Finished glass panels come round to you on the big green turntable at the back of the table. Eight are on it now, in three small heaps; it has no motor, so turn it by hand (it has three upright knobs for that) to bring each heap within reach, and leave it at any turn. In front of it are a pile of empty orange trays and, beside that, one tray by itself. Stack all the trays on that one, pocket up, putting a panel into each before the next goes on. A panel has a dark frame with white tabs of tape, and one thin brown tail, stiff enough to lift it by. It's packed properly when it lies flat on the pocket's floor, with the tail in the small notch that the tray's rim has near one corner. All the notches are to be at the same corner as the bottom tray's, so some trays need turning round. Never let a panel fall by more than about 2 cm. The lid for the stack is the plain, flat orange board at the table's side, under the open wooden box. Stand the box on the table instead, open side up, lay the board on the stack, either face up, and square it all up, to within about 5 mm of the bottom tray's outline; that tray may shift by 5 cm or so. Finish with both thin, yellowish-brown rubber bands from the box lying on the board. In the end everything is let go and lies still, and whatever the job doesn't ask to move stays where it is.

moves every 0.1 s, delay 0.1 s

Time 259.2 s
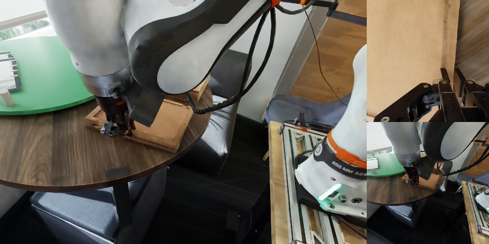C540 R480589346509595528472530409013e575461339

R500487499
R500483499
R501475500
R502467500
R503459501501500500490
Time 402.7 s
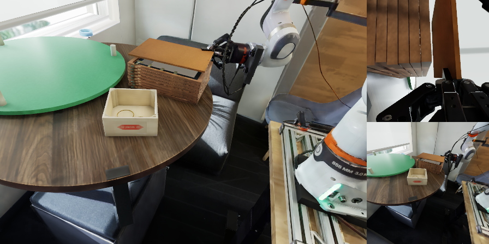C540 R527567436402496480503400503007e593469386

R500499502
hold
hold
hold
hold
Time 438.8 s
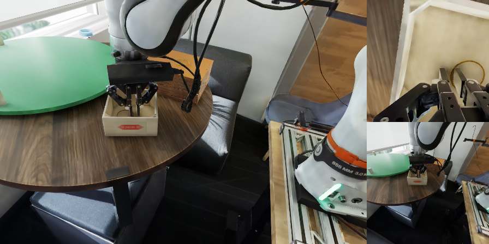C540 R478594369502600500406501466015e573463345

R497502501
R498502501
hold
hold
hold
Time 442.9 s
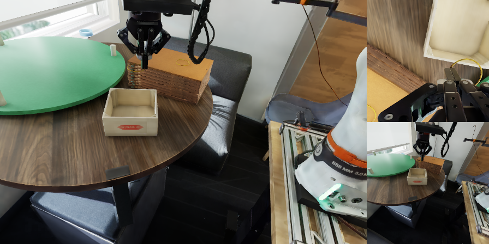C540 R487563390499600498406499467003e591455348

R522494568
R521494566
R520494566
R517497565
R513500564
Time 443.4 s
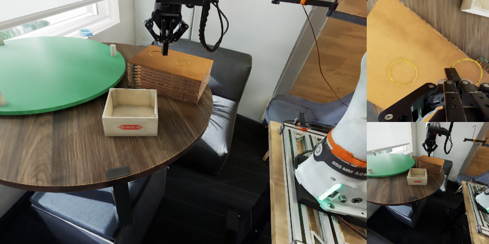C540 R499563415500600499406499467003e592455352

R503511546
R494521528
R486522513
R481520508
R481512507
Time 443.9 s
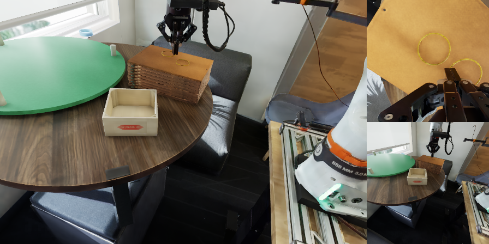C540 R503569422502600498406501467003e590456355

R482504507
R483499507502500502496
R483496506502500502496
R483496506502500502496
R483496506502500502496
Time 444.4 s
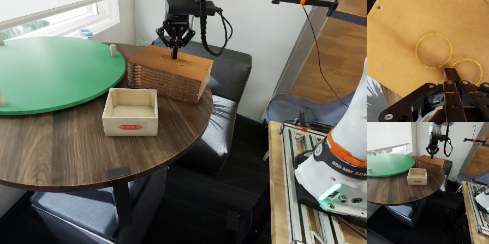C540 R502571422502600498406501466003e587457355

R485497506
R489499504
R493501503
R497501502
hold
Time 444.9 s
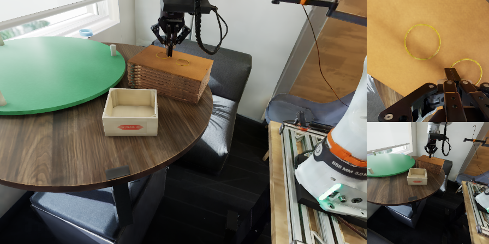C540 R498571424501600500406500466003e585458356

hold
R502499500
R503499500
R502499499
R502499499
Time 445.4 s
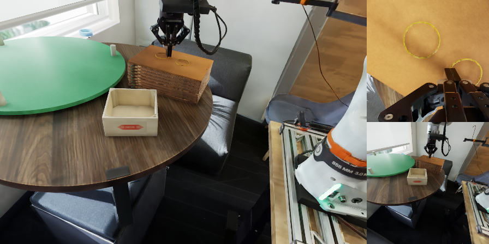C540 R498571424501600500406500466003e585458356

R502499498
R501499498
R501499498
R501499498
R502499498
R502499499
R502499499
R502499499
R502499498
R502499498
R502500498
R502500499
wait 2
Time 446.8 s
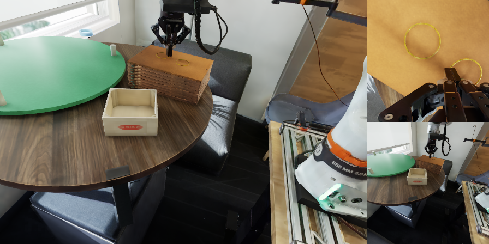C540 R499570424500600499406500467003e586458356

hold
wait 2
R500500500500500500516
R500500500500500500516
R500500500500500500516
R500500500500500500507
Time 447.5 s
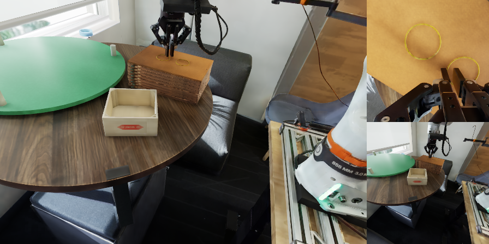C540 R499570424500600499406500467019e586458356

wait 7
R500495500
R500490500
R500481500
R500473500
R501460500500500499515
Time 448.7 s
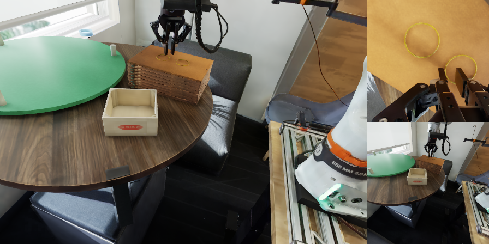C540 R498566423499600499406499467021e588457355

R501449501500500499515
R501443502501499498523
R502440503501499498514
R502451503501500497515
R501462503501500497510
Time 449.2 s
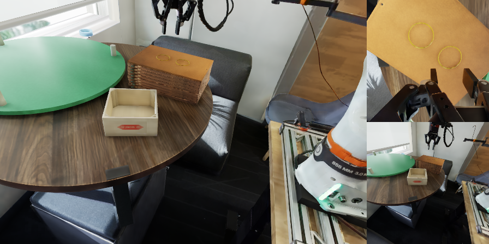C540 R498547423497600499406497467048e594455353

R501479504501500496500
R500491504502500496500
R500498505502500496500
R500500504502500496500
R500500504501499496500
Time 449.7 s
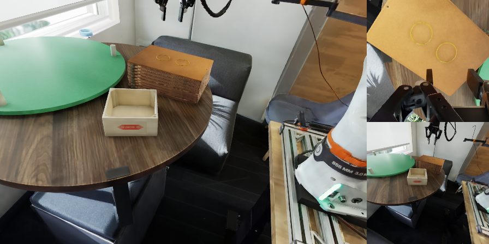C540 R498543423497600499406497467050e595454353

R500500504501499496500
R499500504501500497500
R498500504
R497501503
R498501502
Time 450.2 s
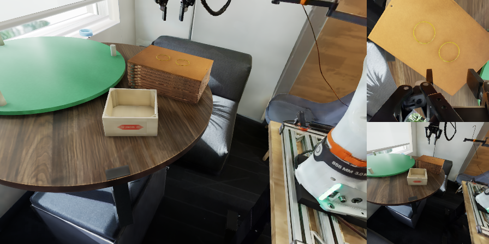C540 R499543424500600500406500467050e594455353

hold
hold
hold
hold
hold
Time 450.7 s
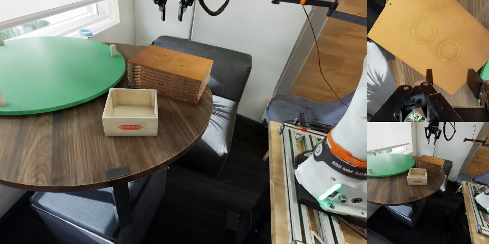C540 R498543424501600500406500467050e593455353

hold
hold
hold
hold
hold
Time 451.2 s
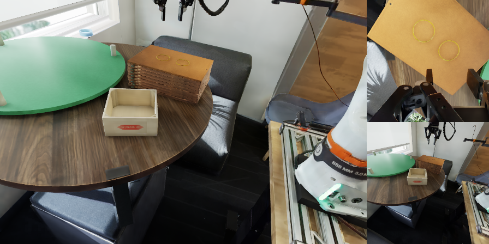C540 R498543424501600500406500467050e593455353

hold
hold
hold
hold
hold
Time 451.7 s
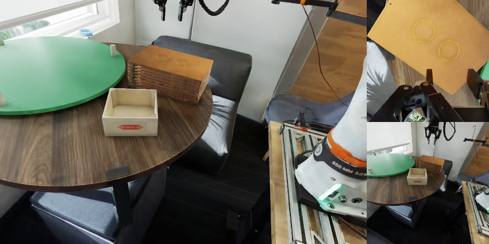C540 R498543424500600500406500467050e593455353

done
